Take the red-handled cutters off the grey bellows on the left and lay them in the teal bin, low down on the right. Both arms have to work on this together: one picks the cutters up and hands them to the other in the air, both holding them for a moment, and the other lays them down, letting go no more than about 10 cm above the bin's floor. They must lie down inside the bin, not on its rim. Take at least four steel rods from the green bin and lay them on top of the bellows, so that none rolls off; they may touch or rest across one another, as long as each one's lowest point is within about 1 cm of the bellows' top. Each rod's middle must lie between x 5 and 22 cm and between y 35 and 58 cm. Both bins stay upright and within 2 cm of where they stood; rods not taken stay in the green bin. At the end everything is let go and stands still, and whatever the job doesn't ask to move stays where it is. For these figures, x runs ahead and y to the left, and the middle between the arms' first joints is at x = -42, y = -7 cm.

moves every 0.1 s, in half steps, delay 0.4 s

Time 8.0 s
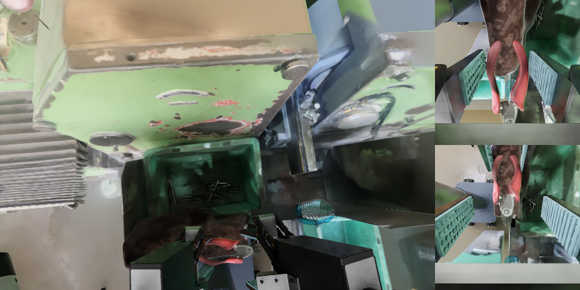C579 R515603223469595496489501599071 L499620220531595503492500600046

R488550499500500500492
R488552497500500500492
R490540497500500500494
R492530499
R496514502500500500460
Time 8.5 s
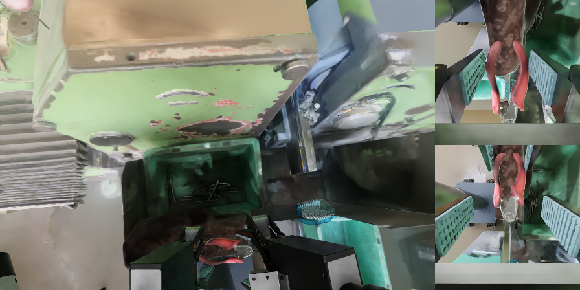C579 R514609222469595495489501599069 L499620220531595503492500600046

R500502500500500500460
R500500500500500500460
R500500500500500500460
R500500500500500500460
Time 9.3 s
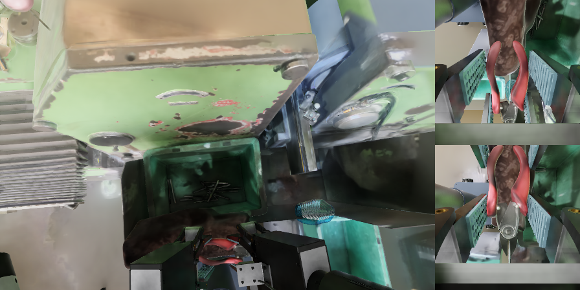C579 R512617222469595496488501599041 L499620220530595503492500600046

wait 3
L500500500500500500522
L500500500500500500522
L500498502500500500521
L500498500500502500509
R521502492500498500490 L484484501
R542506483498496500490 L468468501
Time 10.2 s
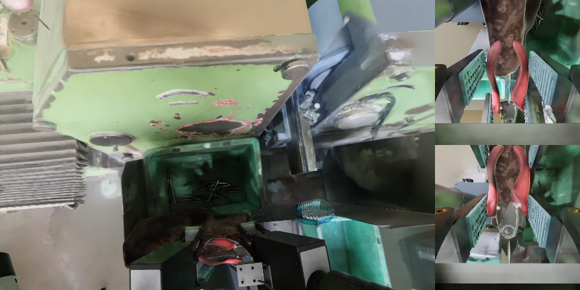C579 R512617222469595496488501599041 L499620220530595503492500600053

R576510474496492500490 L463482535500500504493
R601514464496488500490 L462502569499500508493
R614514461496486502490 L460524595499498514481
R618514458494486502490 L459538611499498516487
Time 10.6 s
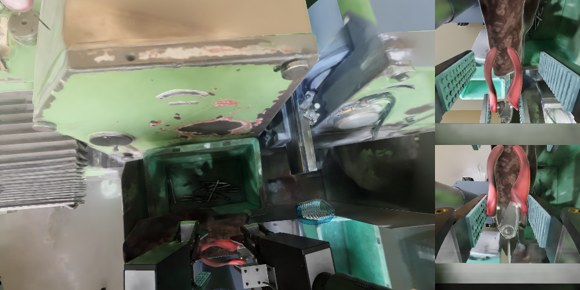C579 R515618221469595495487501599041 L497618220530595503492500600067

R618518462494488502490 L472574592497500516479
R618524462496488500490 L486604569497500514489
R615534465496486500490 L502622544499500512482
R613540467494486502490 L512628525499500510491
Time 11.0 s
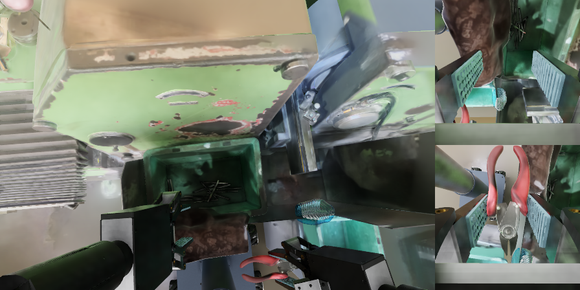C579 R536621212470595489477504597041 L488619237524597503491499600048

R612548475496484506490 L521630516498500504494
R610556479499480508490 L527630508
R606566483501482508490 L530626504
R600572484502482506490 L532622503500502498500
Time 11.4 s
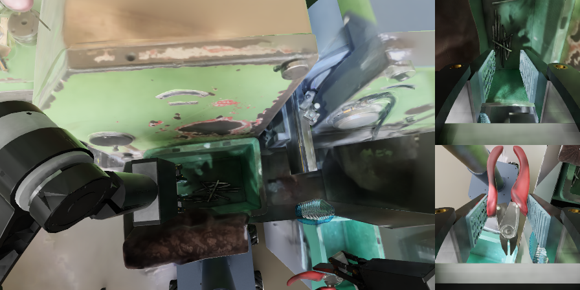C579 R561627204472594482466508594041 L485641251514599502491499600023

R597578488500482506490 L526592502
R597582490500482506490 L516564499
R597582490500482506490 L508532499
R595582488500482506490 L502508500
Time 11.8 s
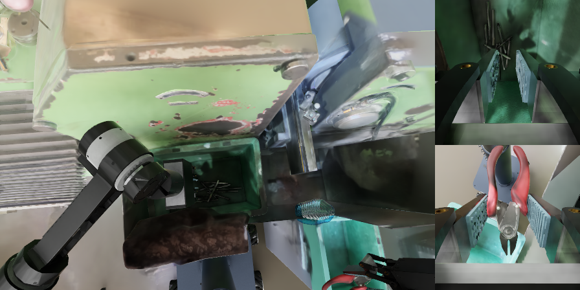C579 R584640199471593478450505587041 L491669253513599502491500600019

R591588487499482508490
R585592487499482508490
R572602484500484504490
R560610483500486502490
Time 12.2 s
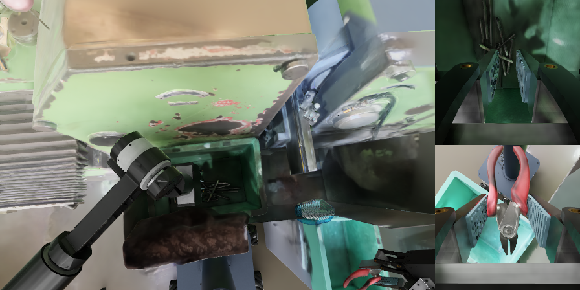C579 R605658197470592474436501577041 L494681253513599501492500600019

R542618479498492500490
R528622478498500496490
R512624477
R500626476500500496490
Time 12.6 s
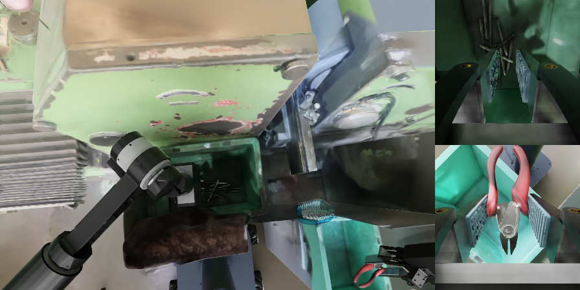C579 R622679194470591470425497566041 L494681253513599501492500600019

R496626478
R496626478
R494622477498500498490
R494620477500500496490
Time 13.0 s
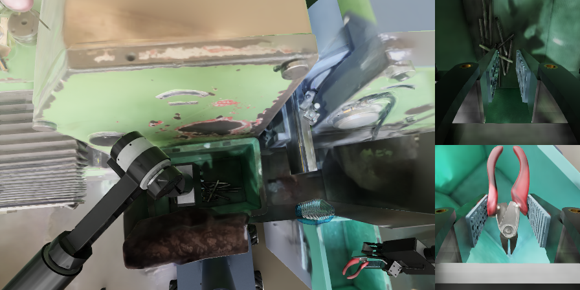C579 R627705191472592471425498566041 L494681253513599501492500600019

R496606480
R497592482
R497570486
R497552490
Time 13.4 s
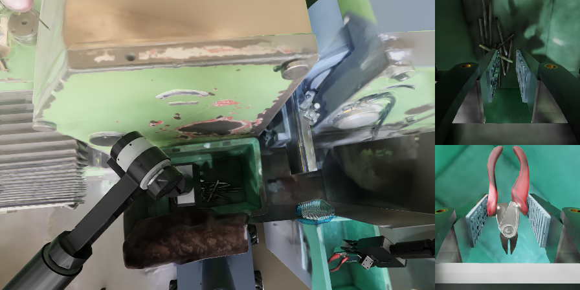C579 R626732187474592471425499566041 L494681253513599501492500600019

R498538496
R498526498
R500512498
hold
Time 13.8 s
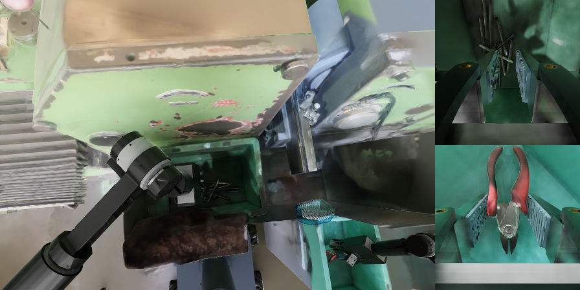C579 R626750185475593472425500566041 L494681253513599501492500600019

hold
hold
R500500500500498500523 L502502500500488500500
R500500500500498500523 L506504498500478500500
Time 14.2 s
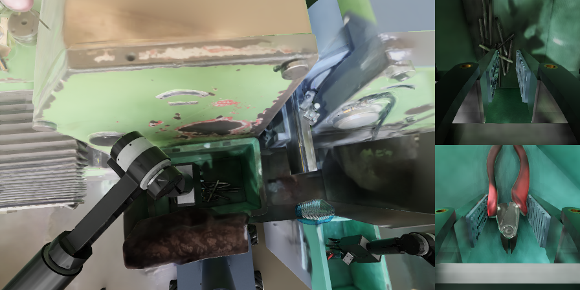C579 R626754184475592471425500566040 L494681253513599501491500600019

R500500500500500500522 L512508499498462500500
R500500500500500500509 L516512499498448502500
R500470502 L516514497498444502500
R500444502 L516514497498444502500
R505410508 L516514497498444502500
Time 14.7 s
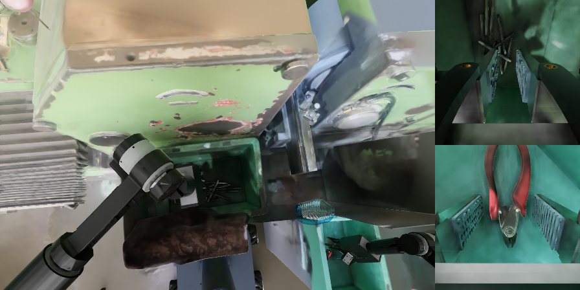C579 R626754184475592471424500565057 L495681253513599503478500597019

R509382515498502502500 L516516497498444502500
R510372521 L514520499498446502500
R510370523500500502500 L516524497500446502500
R510374523 L522558496502472500500
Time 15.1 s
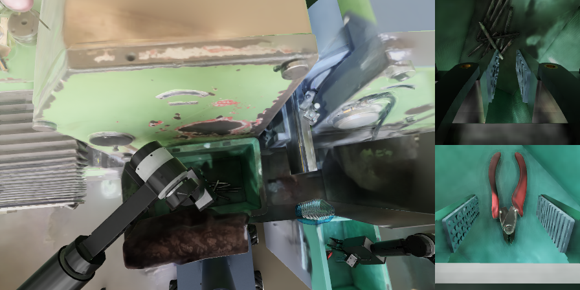C579 R626746184475592471423500564062 L499684253510599506438501578019

R508378523500502502500 L528592496506496500500
R505410518 L522578496
R503440514 L512552495
R502470506 L504524498
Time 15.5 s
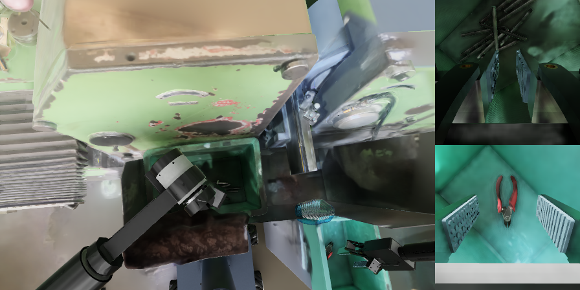C579 R628718187474591469424500565062 L502689253506599509412501548019

R502492504 L502506498
hold
hold
hold
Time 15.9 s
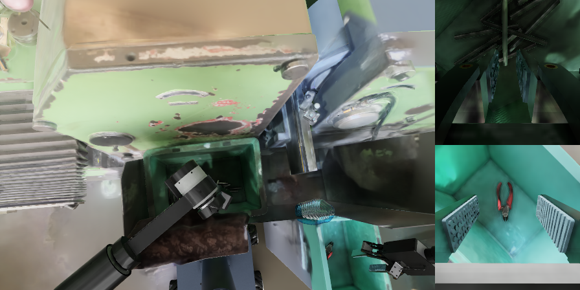C579 R628702190473591469424499565062 L506703252506599511412500547019

hold
L500512498
L502524496500502500500
L502528498
L502526500
L502518500
L502514500
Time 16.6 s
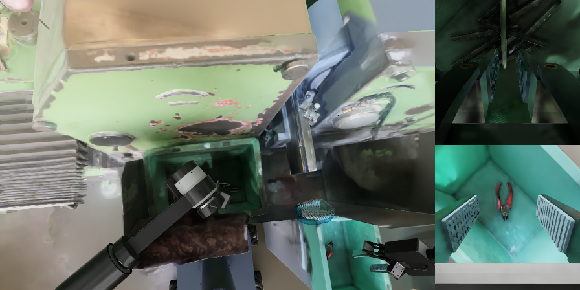C579 R628701191473591470424499565062 L506705252506599511412500547019

L502510500
L502506500
hold
hold
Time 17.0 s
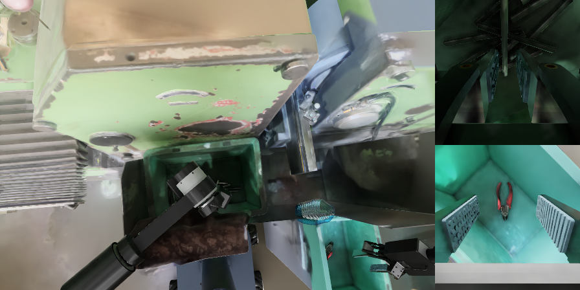C579 R628701191473591470424499565062 L506710252506599511412500547019

hold
hold
L500502500
L498504500
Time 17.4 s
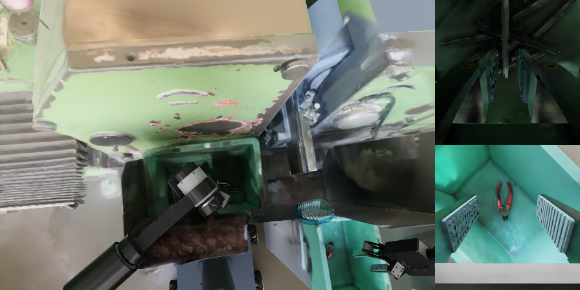C579 R628701191473591470424499565062 L507711252506599511412500547019

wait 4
L500500500500500500494
L500502500500502500494
L500502500500502500482
L500500500500500500488
hold
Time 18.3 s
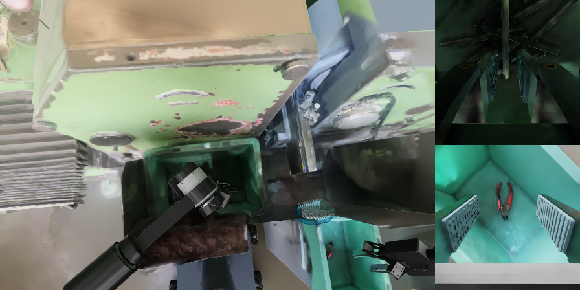C579 R628701191473591470424499565062 L507711252506599511412500547019

hold
hold
L500490498
L500480498
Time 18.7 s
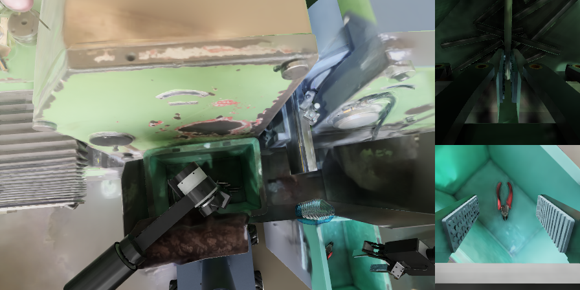C579 R628701191473591470424499565062 L507712252506599511412500548005

L498460500
L496442504
L498464504
L500490502
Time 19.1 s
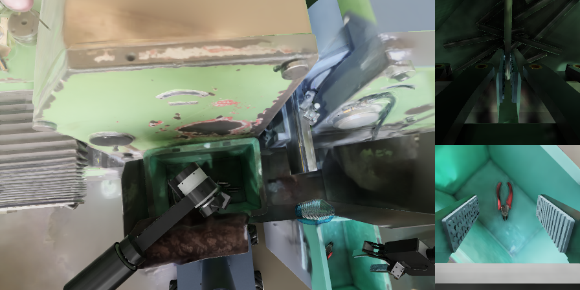C579 R628701191473591470424499565062 L507711252506599511412500548005

hold
hold
L494474498
L488448497498498500496
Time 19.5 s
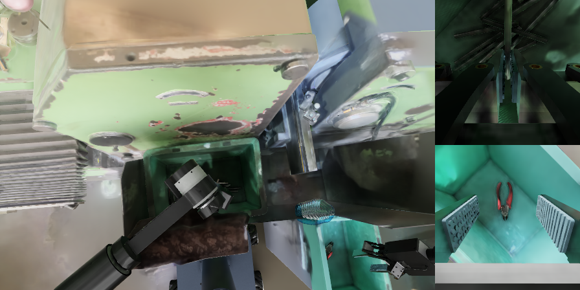C579 R628701191473591470424499565062 L507702253506599512412500548005

L476414498496502500496
L468388497494508500496
L458378501494520502496
L452378500496532502496
L452378502498534502496
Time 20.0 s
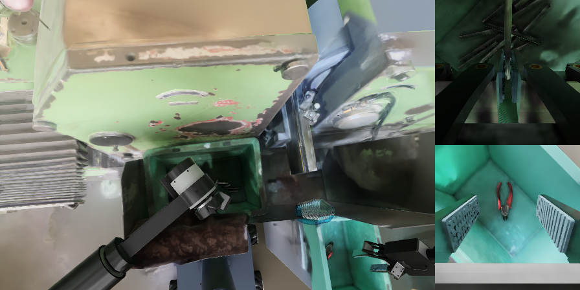C579 R628701191473591470424499565062 L505695251506599510412501548005

L450380502498532502496
L446382500496532502496
L444384497496532502496
L434390495500526498496
